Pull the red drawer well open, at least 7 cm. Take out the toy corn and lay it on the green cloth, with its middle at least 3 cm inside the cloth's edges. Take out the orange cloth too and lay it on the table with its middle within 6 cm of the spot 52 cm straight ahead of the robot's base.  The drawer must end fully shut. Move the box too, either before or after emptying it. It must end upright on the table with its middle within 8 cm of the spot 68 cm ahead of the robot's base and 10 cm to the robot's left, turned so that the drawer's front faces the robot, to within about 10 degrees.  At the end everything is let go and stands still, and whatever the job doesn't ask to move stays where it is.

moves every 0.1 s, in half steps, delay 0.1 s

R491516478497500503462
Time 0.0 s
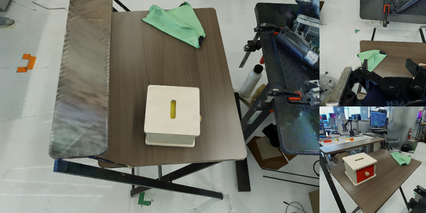C563 R566600407496597522506523403088e680495377

R481532455497502506462
R472546433495502509465
R467558418493504510475
R467562412492504512484
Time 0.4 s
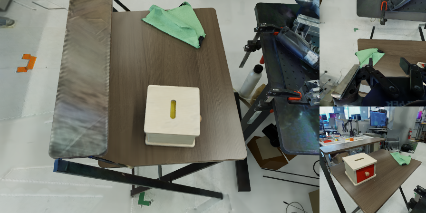C563 R564603402494597522506522403062e678495377

R476546434492504509493
R478546436492504509500
R475546433492504512500
R470552423491506513500
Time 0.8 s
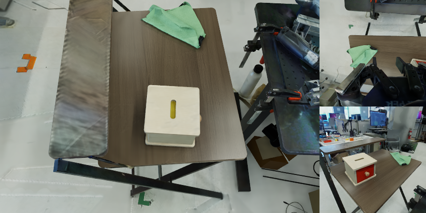C563 R560611392491598519505520402050e673495377

R479542437492504509500
R479544434492504509500
R475546433490506510500
R470552423492506512500
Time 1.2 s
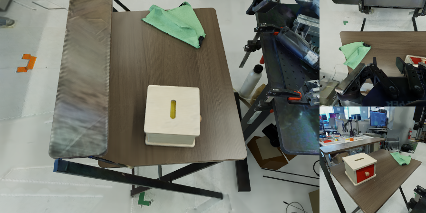C563 R556617383486598517504517402050e668495376

R478544439492504509500
R476546437495504509500
R473546437493504510500
R469550428495504512500
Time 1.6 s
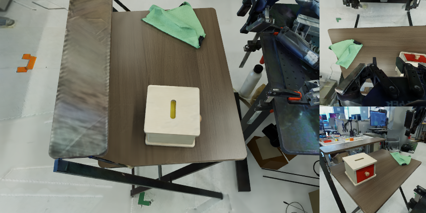C563 R553623375483598513502514401050e662496376

R475540442495502509500
R472542439495502509500
R466544436496502510500
R460548428495504512500
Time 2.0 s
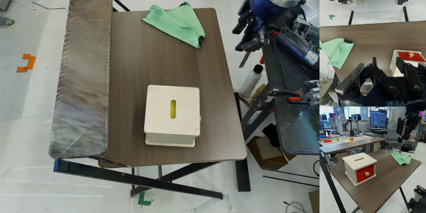C563 R550630365479597511500511401050e655497375

R468540440495504509500
R466544436495504509500
R462544435493502510500
R459550427493502510500
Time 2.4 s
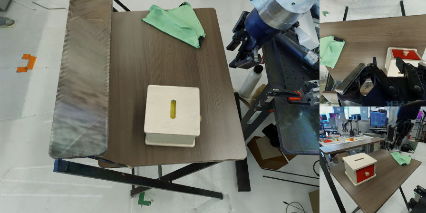C563 R546636356475596509498509400050e647500375

R467540442495502509500
R465544441495504509500
R462546438493504510500
R459550432493504510500
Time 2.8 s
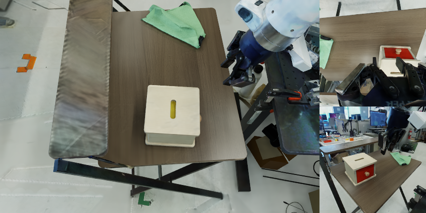C563 R543642347472596507498507400050e640503374

R467542445495502509500
R467540448495502509500
R469534455495502509500
R469530457495502509500
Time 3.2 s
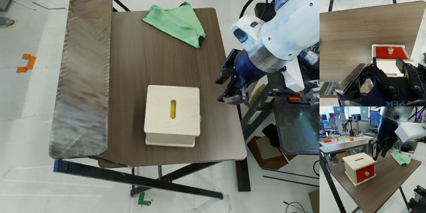C563 R539648337468595505496504400050e631508370

R472528463496502507500
R475524468497502506500
R478520474497502506500
R484512482
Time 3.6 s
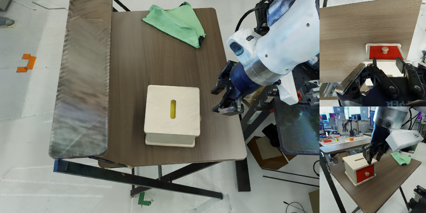C563 R537652332466594503495502400050e627511367

R487510485
R487508488
R487510485497500506500
R485510484497500506500
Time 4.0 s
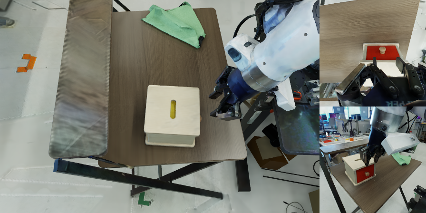C563 R535654330465594503495501400050e625513365

R490510485
R491508489
R493504493
R493500496
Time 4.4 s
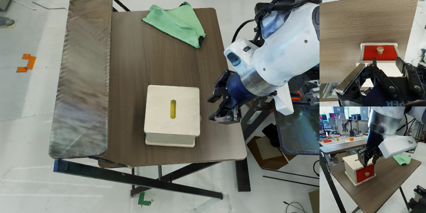C563 R535655328464593503495501400050e624514364

R493500499
R494498500
R496500499
hold
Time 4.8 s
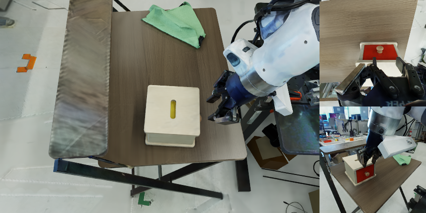C563 R534655328463593502495501400050e624515364

hold
hold
hold
hold
